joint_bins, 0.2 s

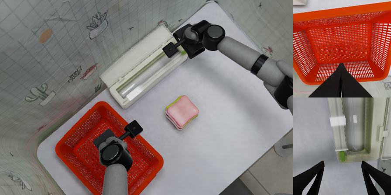R joints -43 31 -35 -65 -29 17 -79, 562 -269 102, 0 8 -100, 99 -10 -1, 70. L joints -94 36 -105 -88 36 29 -47, 429 174 188, 0 -1 -100, -100 1 0, 0. Camera 308 138 1245, 17 -14 -97, -64 -77 0

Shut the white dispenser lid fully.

136 127 146 129 148 144 137 255 128 128 128 128 128 128 128 0
